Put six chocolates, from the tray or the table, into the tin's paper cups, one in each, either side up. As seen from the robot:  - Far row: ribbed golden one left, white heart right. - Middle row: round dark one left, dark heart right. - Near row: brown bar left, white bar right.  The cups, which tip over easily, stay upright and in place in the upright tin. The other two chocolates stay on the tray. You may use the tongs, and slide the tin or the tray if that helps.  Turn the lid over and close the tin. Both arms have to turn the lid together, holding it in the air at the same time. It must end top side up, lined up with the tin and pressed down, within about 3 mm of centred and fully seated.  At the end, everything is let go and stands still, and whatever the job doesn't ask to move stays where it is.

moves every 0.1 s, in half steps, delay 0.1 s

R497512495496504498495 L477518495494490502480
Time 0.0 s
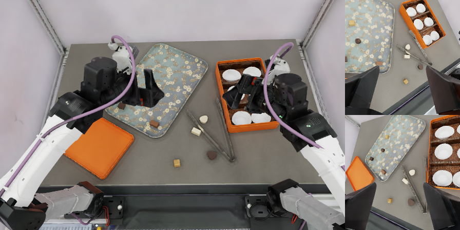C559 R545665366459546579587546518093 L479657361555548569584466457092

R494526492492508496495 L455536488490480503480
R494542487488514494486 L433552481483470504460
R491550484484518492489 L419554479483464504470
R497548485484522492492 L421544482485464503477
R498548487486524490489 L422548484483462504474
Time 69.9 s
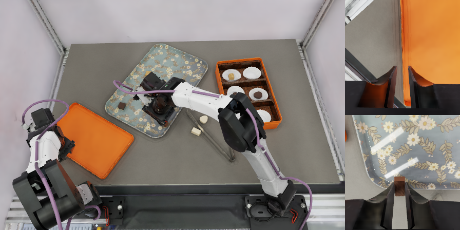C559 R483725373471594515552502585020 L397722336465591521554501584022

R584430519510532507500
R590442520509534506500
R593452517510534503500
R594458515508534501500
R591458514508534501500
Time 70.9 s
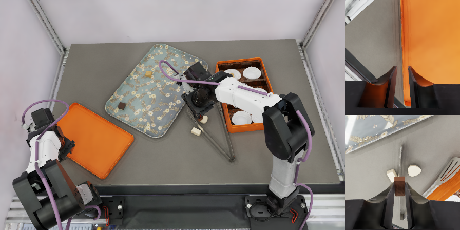C559 R518716376478594525580503560020 L397722336465591521554501584022

R597470510506532498500
R598472507506532498500
R598472507506532498500
R601474504505532497500
R601476504505532497500
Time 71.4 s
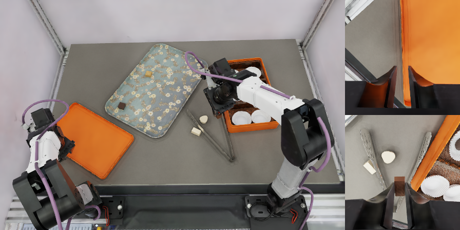C559 R536714378483594529590503544020 L397722336465591521554501584022

R602482502504530495500
R601486497503530493500
R595490496501526494500
R571488496501520494500
R547504494502512496500
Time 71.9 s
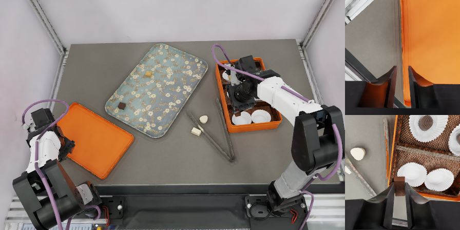C559 R555713380490594532597502525020 L397722336465591521554501584022

R524516493504504495500
R516526491
R513520501507500495500
R511510509508500497500
R511508512508498497500
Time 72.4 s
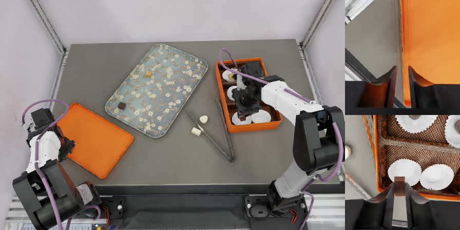C559 R559719377492595530598502522020 L397722336465591522554501584022

R513510508508498497500
R512514506505498497500
R511516502
R509512506
R508510504
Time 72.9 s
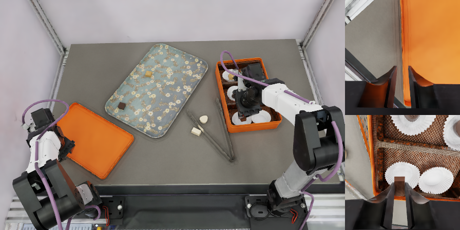C559 R560721378492594532598501521020 L397722336465591522554501584022

R507506503
R507504503
R507504500
R507504500
R507504500
R507504500
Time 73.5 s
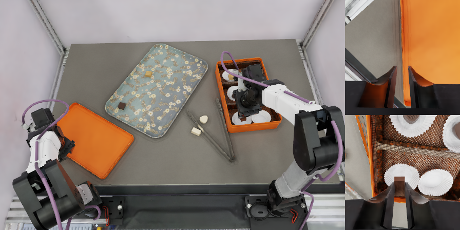C559 R560722379491594533598501522020 L397722336465591522554501584022

R506502498
R504502499
hold
hold
hold
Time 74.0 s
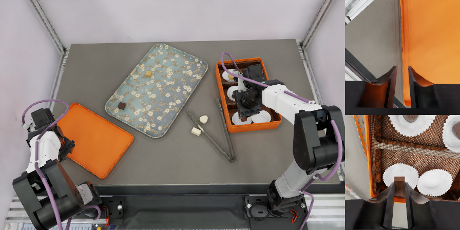C559 R561722379492594533597500523020 L397722336465591522554501584022

hold
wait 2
R500512503
R501524504
R501534504
R501536504
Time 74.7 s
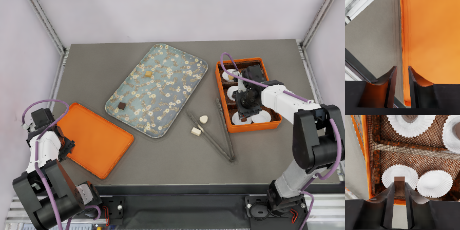C559 R561724379493594533597500522020 L397722336465591522554501584022

R499526506
R499518508
R499508508
R497502507
R499500506
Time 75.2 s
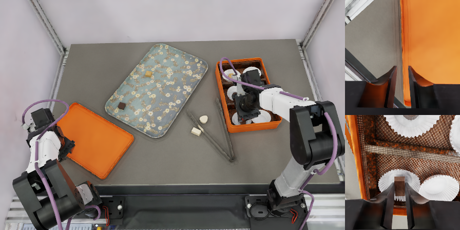C559 R562729379493594532598500522020 L397722336465591522554501584022

hold
R498500501500500500514
R498500501500500500509
R498500501500500500507
hold
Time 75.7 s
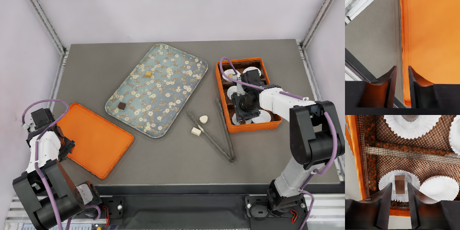C559 R561729379493594533598500522030 L397722336465591522554501584022

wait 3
R498480501
R500462500
R501426502
R501390504
R485382506506514501500
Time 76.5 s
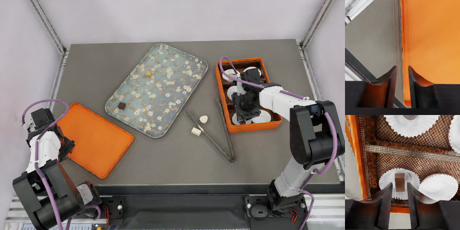C559 R562726379493595531598500522029 L397722336465591522554501584022

R470390499506526501500
R455430488502542499506
R443460482497550500506
R441478483499560498510
R444486490500566500506
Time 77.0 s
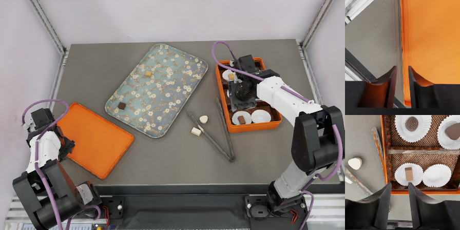C559 R554712381498593536600499508035 L397722336465591522554501584022

R446492496502570499509
R446492499502570499506
R446490499503570498509
R446490499505570497506
R453504496505572497500
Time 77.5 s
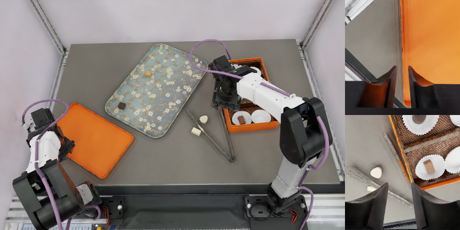C559 R542712382510593535597499474047 L397722336465591522554501584022

R463518492504572495500
R473532492504572495500
R475538493504570495500
R477534495505566494500
R478526496507558495500
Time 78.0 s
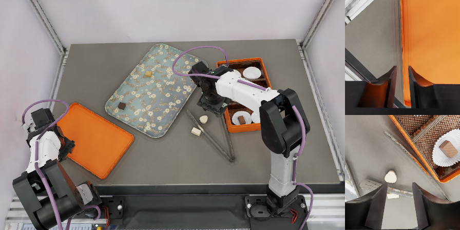C559 R534719381523593529581498441049 L397722336465591522554501584022

R483518497507550495500
R494506495505536494500
R498502494505532494500
R500500493503526493500
R498502494503524493500
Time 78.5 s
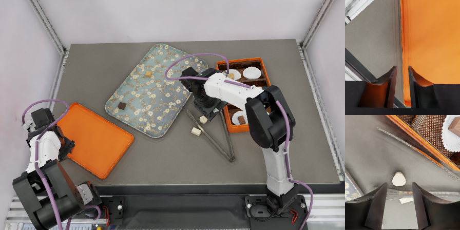C559 R530724382529592525564500423049 L397722336465591522554501584022

R497504492501522492500
R499506491501522492500
R497504490501522492500
R500500490500518493500
R504496492500512493500
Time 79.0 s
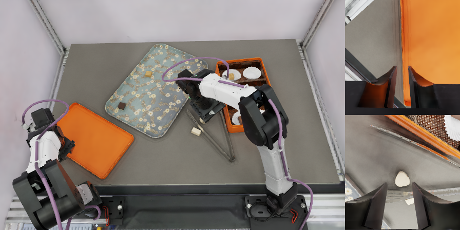C559 R528727382532592522555501416049 L397722336465591522554501584022

R507490493500508493500
R509490491499504491500
R509488491499502491500
R510490490499502491500
R509492489499502491500
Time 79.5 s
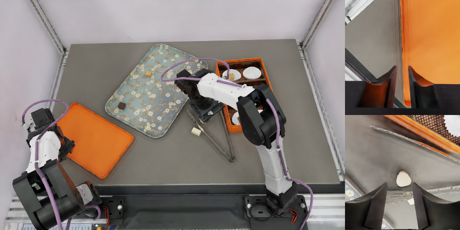C559 R528727382534592521551501414049 L397722336465591521554501584022

R509494491498500494500
R505496497
hold
hold
hold
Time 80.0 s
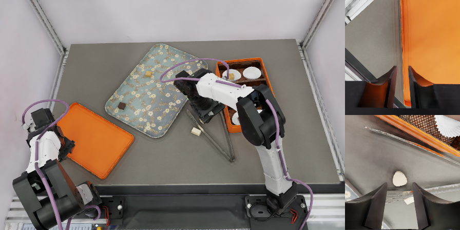C559 R529726380537591520551498414049 L397722336465591521554501584022

hold
R496512501
R494524499
R493534497
R493544497
R497542495
R498538494
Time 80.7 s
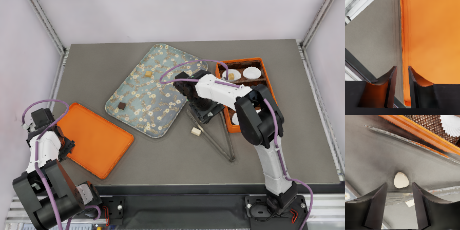C559 R529729381537591520551499414049 L397722336465591522554501584022

R498530494
R498524494
R500520493
R500518493
R501516492
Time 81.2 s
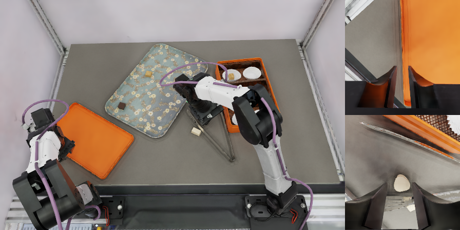C559 R528732381536591521551499414049 L397722336465591522554501584022

R501516492
R501514492
R499508496
R499504498501500502494
R499502498501502502494
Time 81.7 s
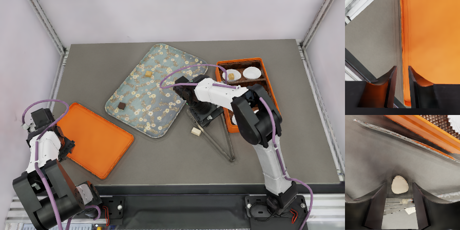C559 R529733380537591520551498414049 L397722336465591522554501584022

R500502497500500500488
R501500494498500501488
R501500494498500501488
R501500494498500501488
R502500496496500501488
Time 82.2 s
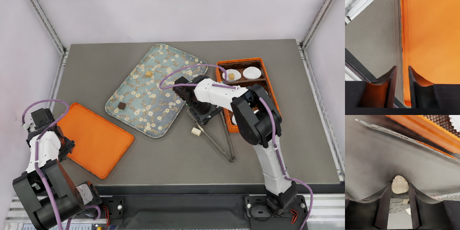C559 R529733381537590522551499414032 L397722336465591522554501584022

R502500496496502501488
R501500494497500502494
R500500497497502502494
R500478497497502502494
R500458497497500502504
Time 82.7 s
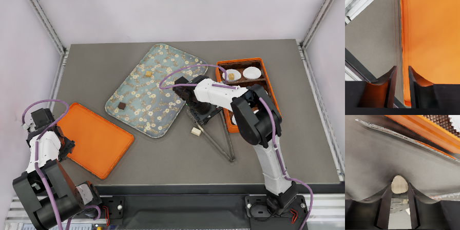C559 R529733381537590522551499414030 L397722336465591522554501584022

R500428497
R498398501
R496406505
R500424503
R503446498
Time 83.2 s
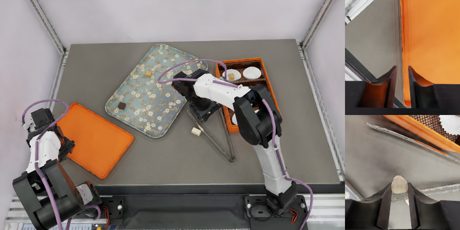C559 R528727380538591519551497414030 L397722336465591522554501584022

R502456499
R497458502503500505500
R495462506506500505500
R495470506506500505500
R498486504
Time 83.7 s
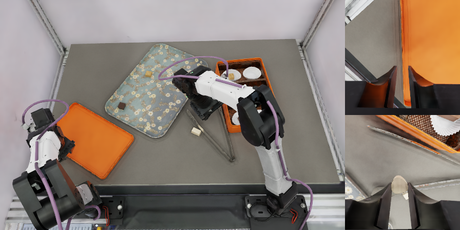C559 R529722380537591520551498414030 L397722336465591522554501584022

hold
R500508500
R500508500
R500508500
R500508500
R500508500
R500508500
R500508500
R500508500
R500508500
R500508500
R500508500
R502508499
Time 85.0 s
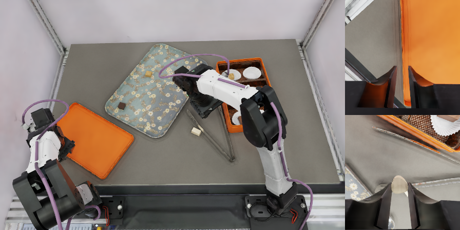C559 R528720380536591521551500414030 L397722336465591522554501584022

R502506499
R503506498
R503506498
R502504499
R502504499
hold
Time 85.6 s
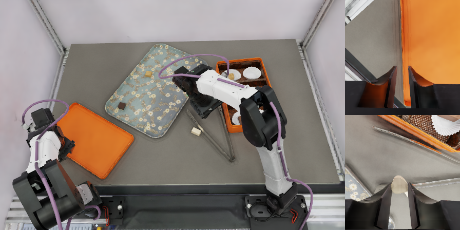C559 R528720380536591521551500414030 L397722336465591522554501584022

hold
hold
R520482518500490500500
R541466537502480499500
R557454553502470499500
R567442568504466499500
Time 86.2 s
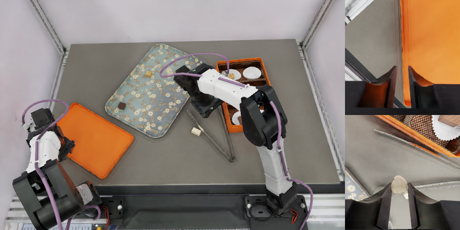C559 R531721382536591520555497416030 L397722336465591522554501584022

R564430570508462501500
R540434553511468502500
R536436555512466504500
R538442561512464504500
R550442575512460504500
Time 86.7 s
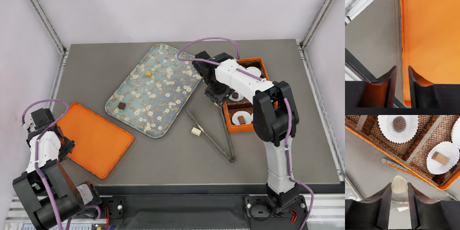C559 R543717391534591523567494426030 L397722336465591522554501584022

R541446564513470505500
R541444569516468506500
R536442572517464507500
R542442583520460508500
R534442572520468508500
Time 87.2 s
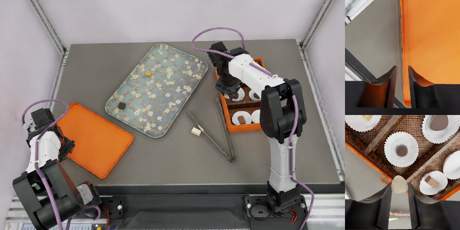C559 R553716400530592527579492439030 L397722336465591522554501584022

R538442578520468508500
R536440582520464508500
R539440593522460507500
R531450579521468505500
R537462577517468503500
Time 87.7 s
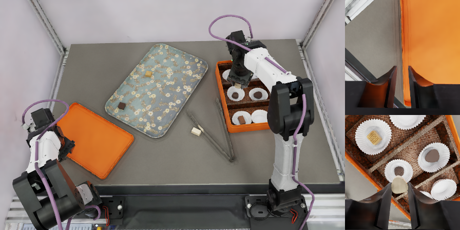C559 R563712410523591534588496452030 L397722336465591522554501584022

R538474578514464502500
R543476589512460504500
R534474576514468502500
R540480577514468502500
R537486577514468502500
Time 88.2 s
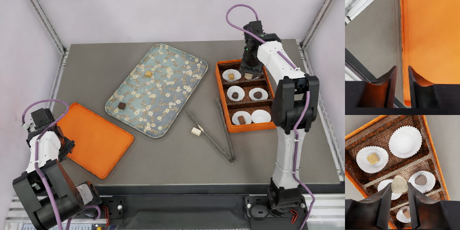C559 R573712420517591538594497466030 L397722336465591522554501584022

R536488585514466502500
R528490574514472502500
R520500557514480502500
R506506543514486502500
R498506543514490502500
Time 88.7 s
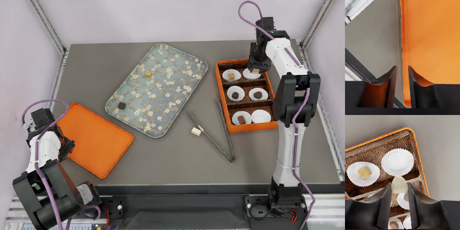C559 R581715428511591539598497478030 L397722336465591522554501584022

R496512542514492502500
R498514538511494502500
R498508538514496502500
R497500537514496502500
R499496537514496502500
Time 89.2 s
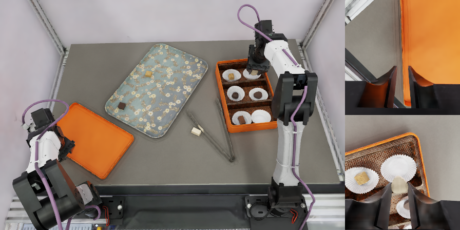C559 R581720431510591540598497481030 L397722336465591522554501584022

R500500534514496502500
R500504534512498504500
R500496532514498502500
R499490530514498502500
R500486527514498502500
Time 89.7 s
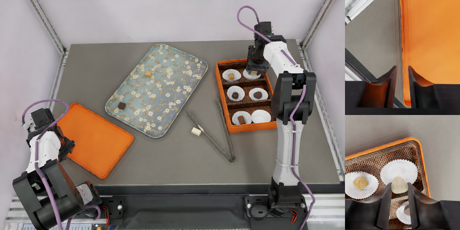C559 R581723432510591541598497482030 L397722336465591522554501584022

R498486526511498502500
R499486523511498502500
R499486523511498502500
R498486521511498502500
R500488517508498501500
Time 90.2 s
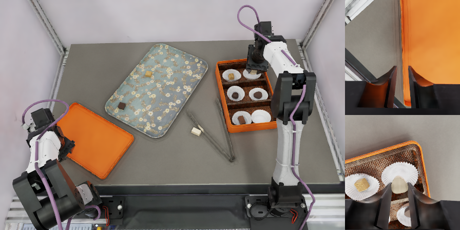C559 R581722434509590543598498482030 L397722336465591522554501584022

R500490510
R499492506
R500494503
R500494500
R500494500
R500494500
R500494500
R500494500
R500494500
R500494500
R500496500
R500496500
R500496500
R500496500
R500496500
R500496500
R500496500
R501508502
R504518502
R504528502
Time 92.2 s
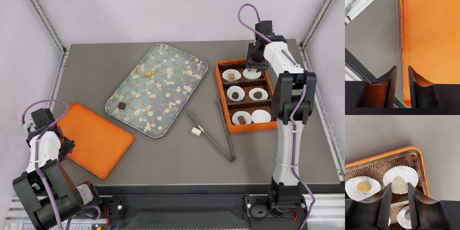C559 R581722436508589545599499483030 L397722336465591522554501584022

R503538500
R502542496
R502540496
R503532498
R502528496
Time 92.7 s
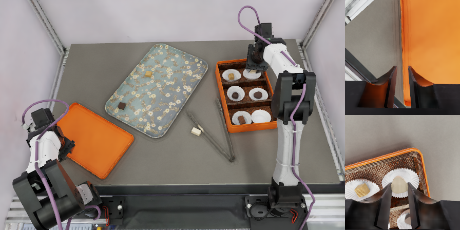C559 R581724436509588547599500483030 L397722336465591522554501584022

R501528494
R503528493
R503526493496500501514
R503526493496500501507
R501526492496500501505
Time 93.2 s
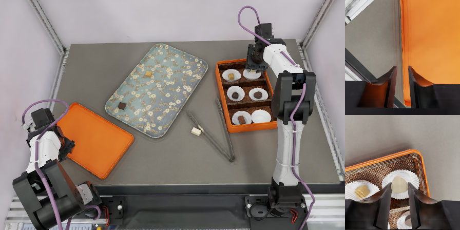C559 R581724437509588547598500483036 L397722336465591522554501584022

R500520493
R498516497
R497510500
R498508501
R500490500
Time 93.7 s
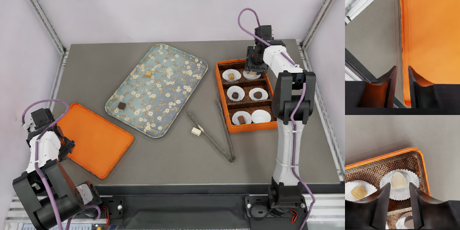C559 R581726436508588546598500483037 L397722336465591522554501584022

R499470498
R500428500
R500392503
R480380475499490498500
R457392440493482497500
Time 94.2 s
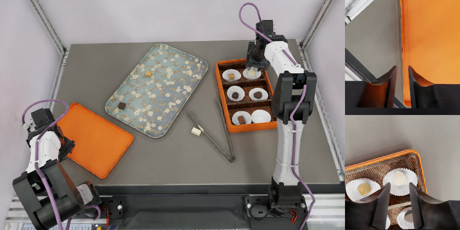C559 R581719438508587548599500483037 L397722336465591522554501584022

R439438406485474496500
R421448402488468496500
R412450413494464499500
R435454443500474500500
R441460451503476500500
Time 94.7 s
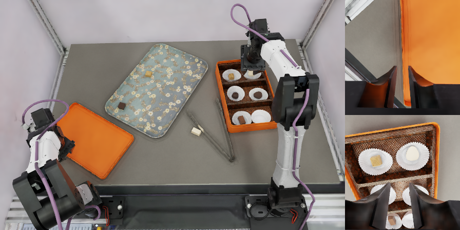C559 R571714424503591540600498498037 L397722336465591522554501584022

R441462451504476499500
R430466439502470499500
R439458455504476499500
R434454459508474501500
R436458455507474500500
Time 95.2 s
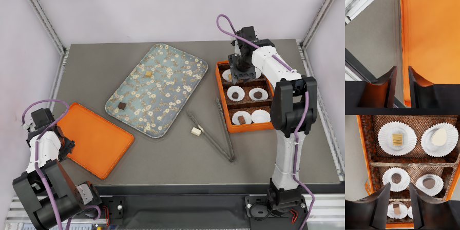C559 R560714414498593536599497513037 L397722336465591522554501584022

R430464439504472499500
R442462456506476501500
R439462455506476501500
R442464453504476502500
R433468440503472500500
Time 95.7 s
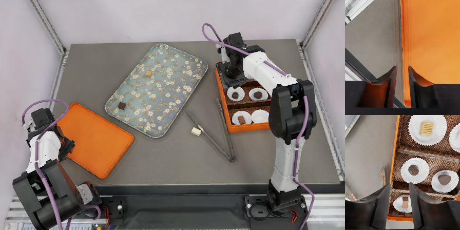C559 R549714405494594534596497527037 L397722336465591522554501584022

R441468448503476500500
R439468448504474502500
R440472447502476503500
R433478437501472502500
R444476449501478502500
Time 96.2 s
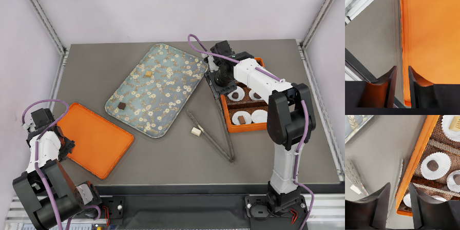C559 R538715396490595531591496542037 L397722336465591522554501584022

R441478448501476502500
R443482447501476502500
R436488437501472502500
R446484448502476503500
R444488449502476503500
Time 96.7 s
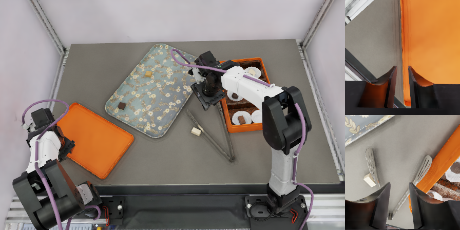C559 R526717385487596525583497556037 L397722336465591522554501584022

R445490453502476503500
R441496448502474503500
R447494452501476504500
R458504461500480503500
R470508472500484503500
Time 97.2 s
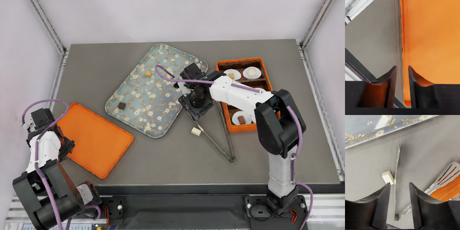C559 R516720376483596522574498568037 L397722336465591522554501584022

R475514476500486503500
R474520474498484501500
R478518476498486501500
R479518481497488500500
R483518480497490500500
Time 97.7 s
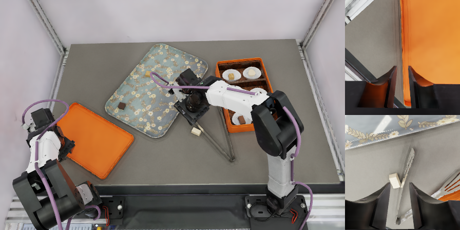C559 R512723373480596521569498573037 L397722336465591522554501584022

R485518482497490500500
R485516479497490500500
R485514479497490500500
R487510482497492500500
R491508484496494498500
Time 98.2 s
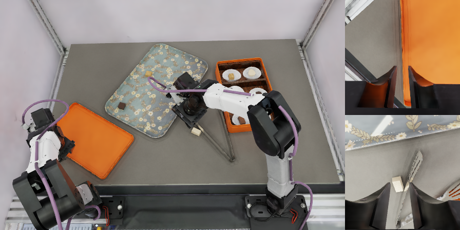C559 R511726372480596520566498576037 L397722336465591522554501584022

R494508485496496498500
R494508485496496498500
R494508485494496499500
R494508485494496499500
R495508486494496499500
R495508486
R499506488
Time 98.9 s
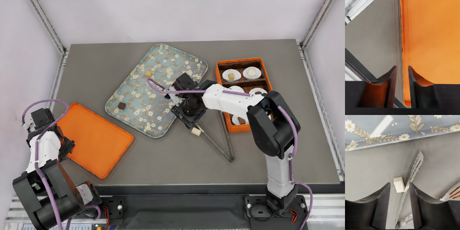C559 R510726371479596520564498577037 L397722336465591522554501584022

R500506490
R501506492
R501506492
R501506492
R502496496490492493500
R503488500485484486500
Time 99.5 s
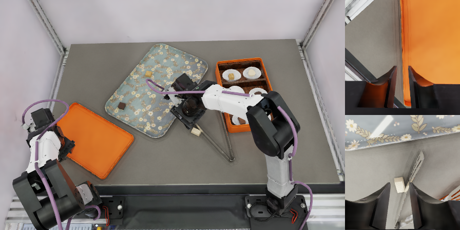C559 R509726371479596519563498577037 L397722336465591522554501584022

R493490500488486486500
R486492498491490491500
R489508491497494495500
R490524493
R494530502
